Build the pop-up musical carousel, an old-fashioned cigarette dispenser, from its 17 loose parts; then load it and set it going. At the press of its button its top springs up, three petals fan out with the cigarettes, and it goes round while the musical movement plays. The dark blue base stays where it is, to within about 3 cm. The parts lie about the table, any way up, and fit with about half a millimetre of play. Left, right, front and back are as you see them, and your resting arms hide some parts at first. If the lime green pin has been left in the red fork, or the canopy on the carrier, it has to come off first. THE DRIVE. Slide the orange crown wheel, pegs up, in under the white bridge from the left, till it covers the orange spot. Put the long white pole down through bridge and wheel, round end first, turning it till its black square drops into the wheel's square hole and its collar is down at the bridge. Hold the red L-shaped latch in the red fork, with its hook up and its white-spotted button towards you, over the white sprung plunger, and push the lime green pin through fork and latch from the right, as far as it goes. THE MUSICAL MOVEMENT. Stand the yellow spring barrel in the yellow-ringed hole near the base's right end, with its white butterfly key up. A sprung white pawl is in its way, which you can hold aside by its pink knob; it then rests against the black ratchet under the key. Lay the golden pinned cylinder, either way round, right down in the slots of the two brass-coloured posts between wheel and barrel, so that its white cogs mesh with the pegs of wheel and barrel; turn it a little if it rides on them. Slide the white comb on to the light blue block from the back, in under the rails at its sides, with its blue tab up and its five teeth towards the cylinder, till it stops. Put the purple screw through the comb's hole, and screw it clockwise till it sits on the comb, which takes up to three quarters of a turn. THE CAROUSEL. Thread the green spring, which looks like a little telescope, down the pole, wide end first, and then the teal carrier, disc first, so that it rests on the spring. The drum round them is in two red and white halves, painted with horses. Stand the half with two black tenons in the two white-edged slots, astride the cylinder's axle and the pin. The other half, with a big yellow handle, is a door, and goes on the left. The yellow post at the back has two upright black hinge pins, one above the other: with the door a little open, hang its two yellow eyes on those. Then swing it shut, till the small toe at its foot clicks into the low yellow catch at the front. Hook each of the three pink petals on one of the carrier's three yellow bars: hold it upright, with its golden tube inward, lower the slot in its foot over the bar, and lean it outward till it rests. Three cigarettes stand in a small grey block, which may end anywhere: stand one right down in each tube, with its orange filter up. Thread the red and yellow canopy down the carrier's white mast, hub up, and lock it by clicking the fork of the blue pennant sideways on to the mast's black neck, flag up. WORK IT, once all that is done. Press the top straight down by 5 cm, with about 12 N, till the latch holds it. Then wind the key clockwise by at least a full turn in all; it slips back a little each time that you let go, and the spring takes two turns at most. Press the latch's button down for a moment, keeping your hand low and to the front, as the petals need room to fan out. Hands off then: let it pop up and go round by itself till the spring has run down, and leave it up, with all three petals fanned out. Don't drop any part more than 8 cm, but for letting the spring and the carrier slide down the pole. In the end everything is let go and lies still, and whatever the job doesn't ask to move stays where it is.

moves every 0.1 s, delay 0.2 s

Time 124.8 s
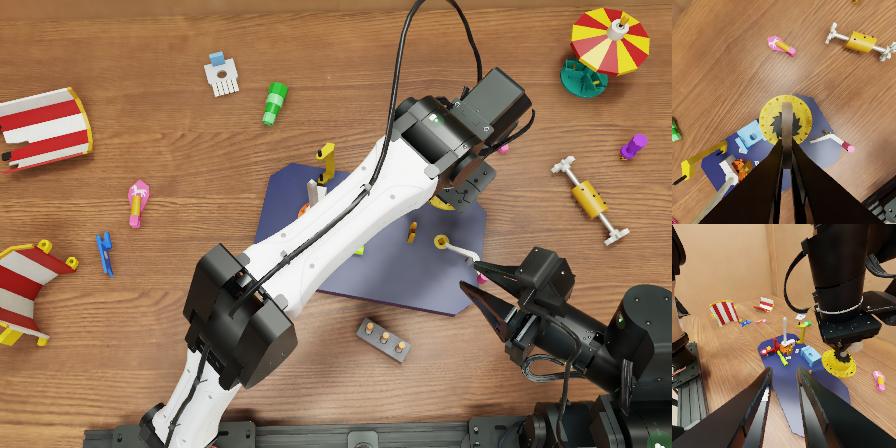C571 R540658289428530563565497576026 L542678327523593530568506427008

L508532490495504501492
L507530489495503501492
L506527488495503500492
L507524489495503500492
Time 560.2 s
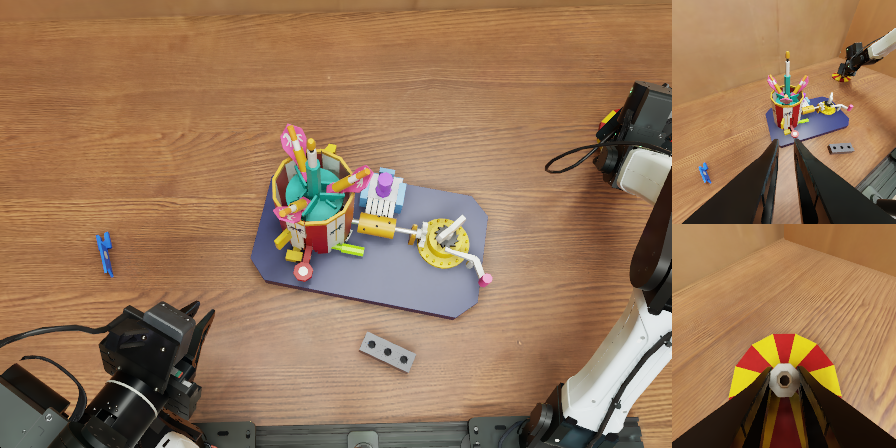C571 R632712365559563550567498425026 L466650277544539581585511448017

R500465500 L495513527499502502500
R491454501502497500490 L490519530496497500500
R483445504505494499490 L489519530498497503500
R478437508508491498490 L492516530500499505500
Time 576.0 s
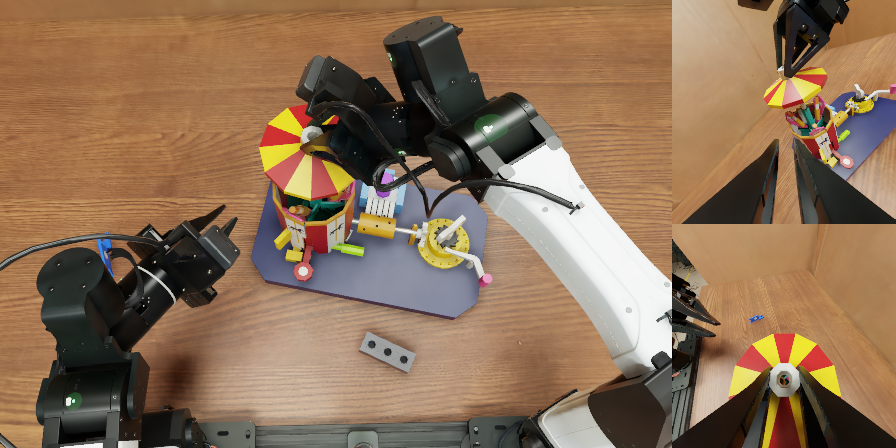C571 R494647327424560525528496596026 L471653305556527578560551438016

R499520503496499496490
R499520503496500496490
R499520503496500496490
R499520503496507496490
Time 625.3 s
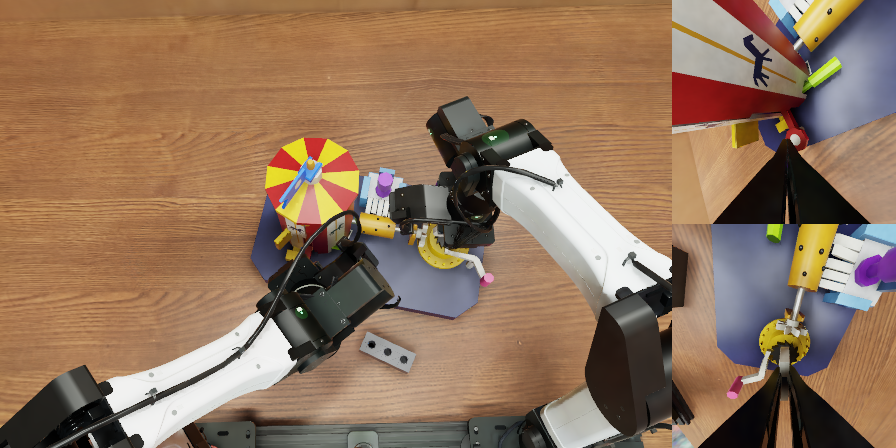C571 R545696315499600504502496600008 L490700302488576564554558440000

R501508499498529500492
R501508499498529499492
R501508499498529499492
R502508499498529499492
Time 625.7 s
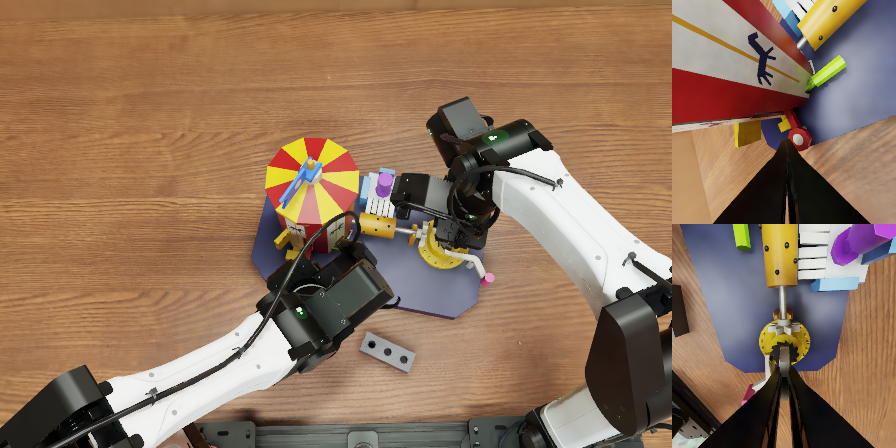C571 R545696315500600504528497596008 L490700302488576564554559440000

R501508499498529499492
R501508499498529500492
R501508499498528500492
R501508499498521499492
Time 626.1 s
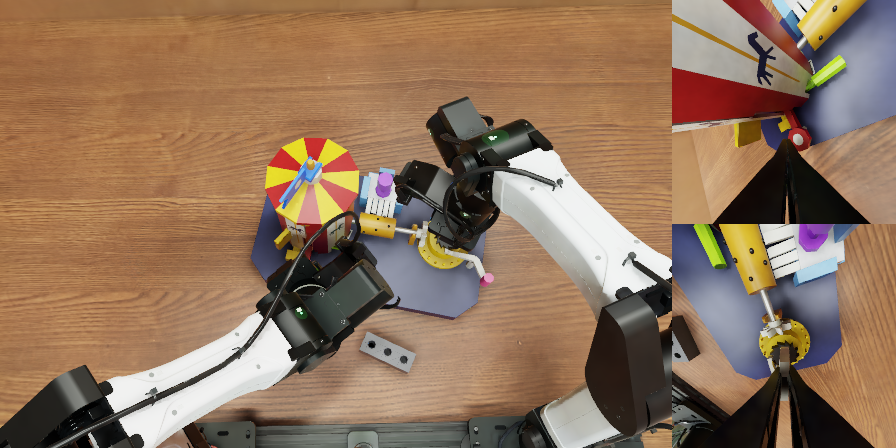C571 R545696315500600503552497585008 L490700302488576564554559440000

R501508499498513499492
R501508499498507499492
R501508499498504499492
R501508499498503499492
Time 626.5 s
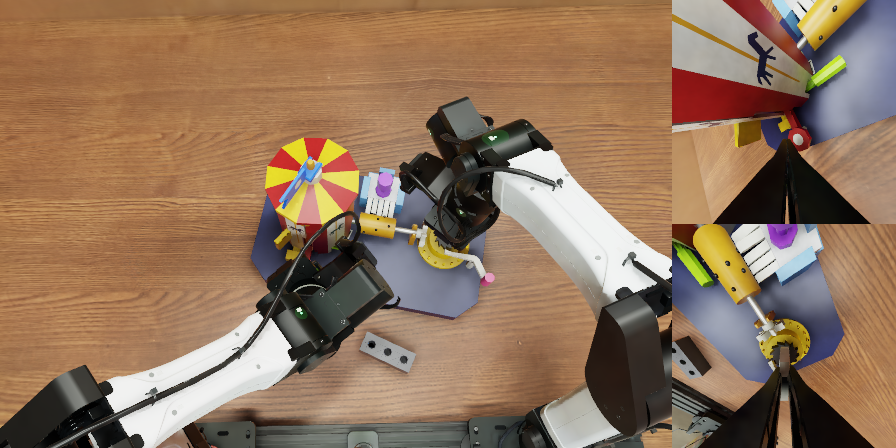C571 R545696315501600503565497576008 L490700302488576564554559440000

R501508499
R501508499
R501508499
R501508499498508499492
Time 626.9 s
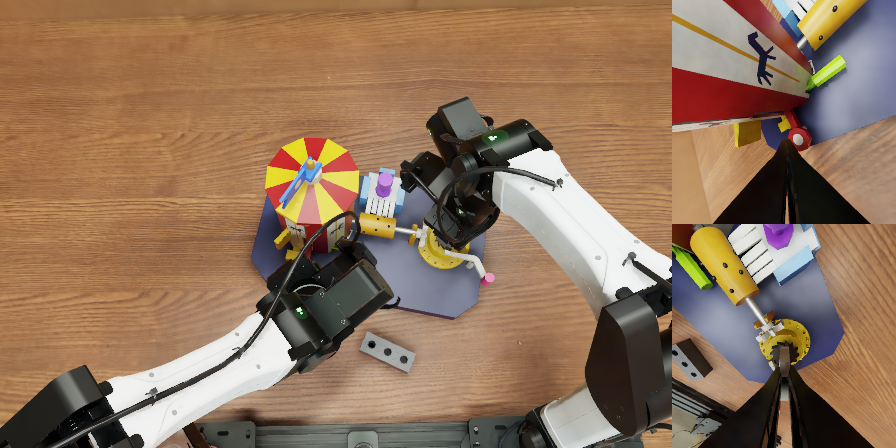C571 R545696315501600503566497575008 L490700302488576564554559440000

R501508499498516499492
R501508499498522499492
R501508499498525499492
R501508499498526499492
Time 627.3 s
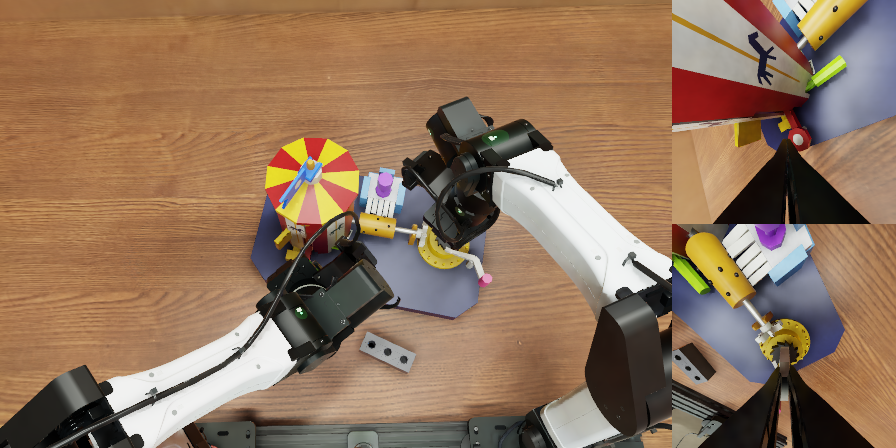C571 R544696315501600503574498568008 L490700302488576564555559440000

R501508499498527499492
R501508499498528500492
R501508499498528500492
R501508498498528500492
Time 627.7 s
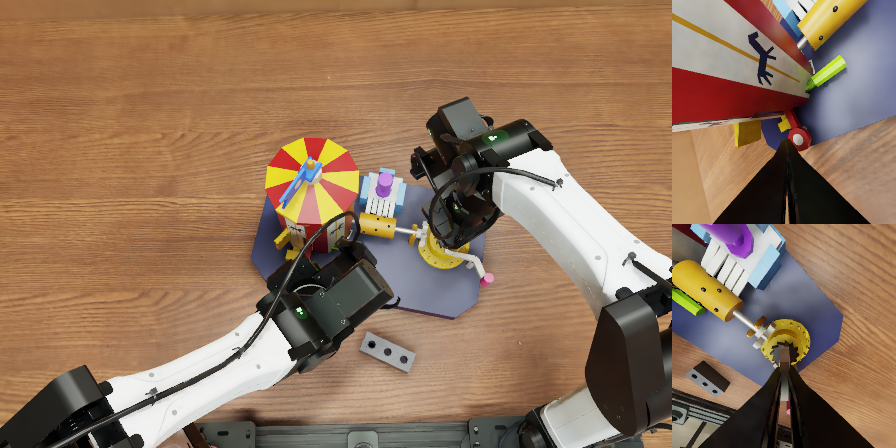C571 R544696316501600502588498547008 L490700302488576564555559440000

R501508499498528499492
R501508499498528499492
R500508498498528500492
R500508498498527500492
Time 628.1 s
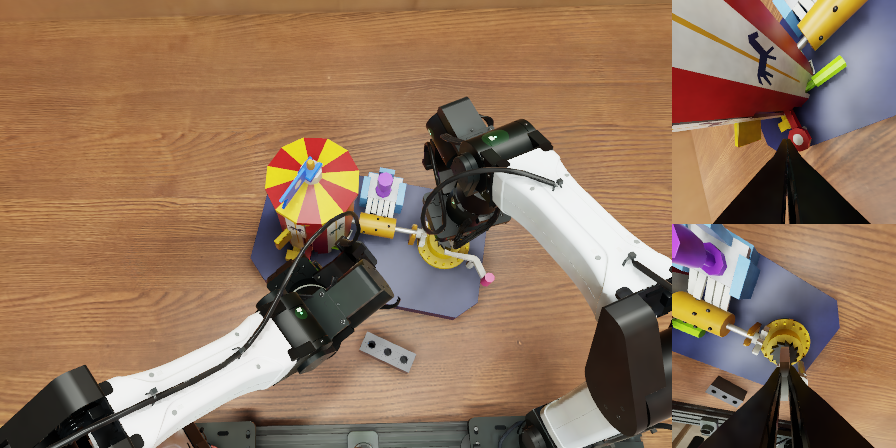C571 R544696316501600502597498523008 L490700302488576564555559440000

R500508498498527500492
R500508498498527500492
R500508498497528500492
R500508498497528500492
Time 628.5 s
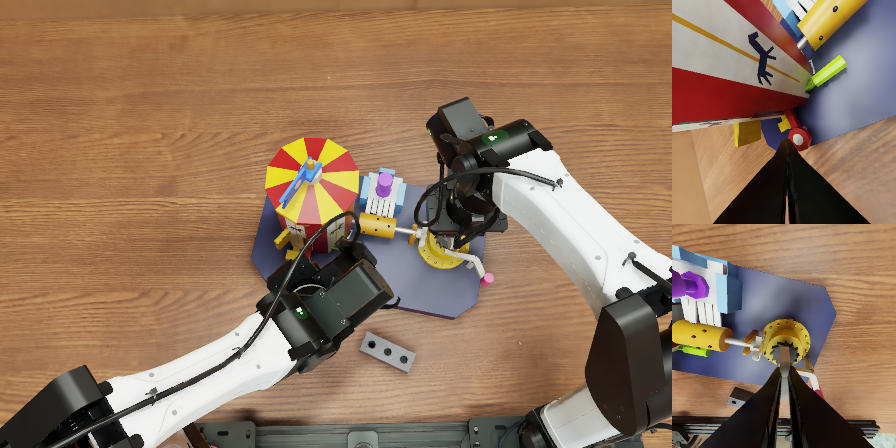C571 R544696316501600501600499497008 L490700302488576564555559440000

R500508499498528500492
R500508499498527499492
R500508498497527500492
R500507498497527500492
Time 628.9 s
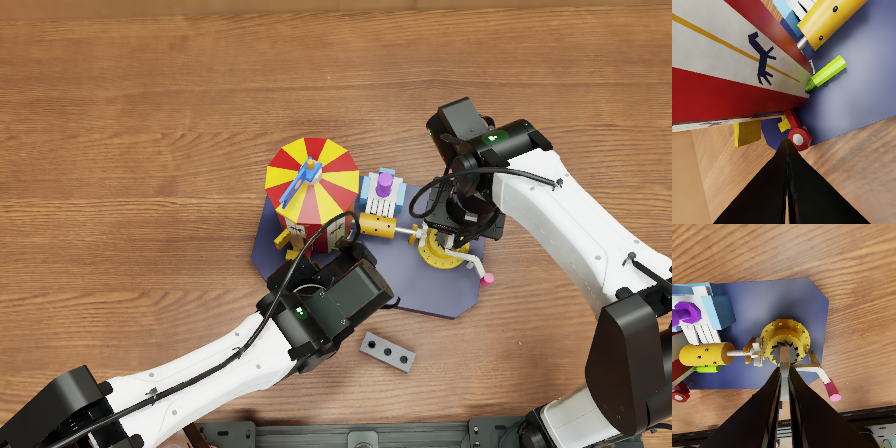C571 R544696316501600501596499471008 L490700302488576564555559440000

R499507498498527500492
R499508499498528500492
R499507499497528500492
R499507498497528500492
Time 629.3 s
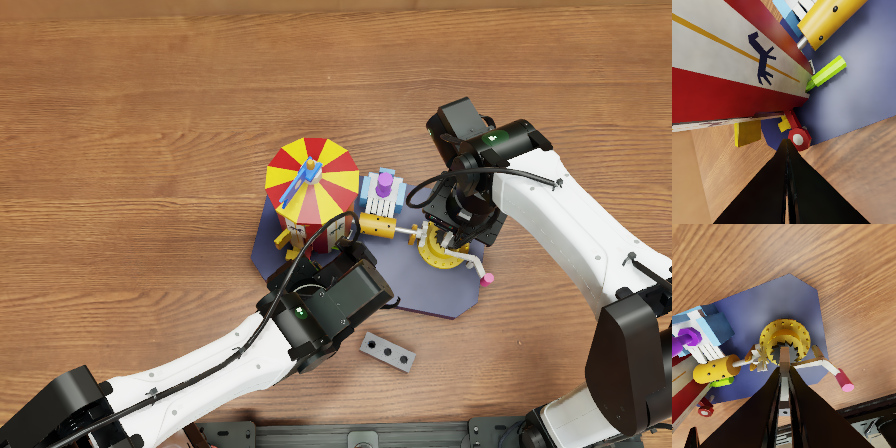C571 R544696316501600500585499447008 L490700302488576564555559440000

R499507499497527500492
R499507499498527500492
R499507499498527500492
R499507499497527500492
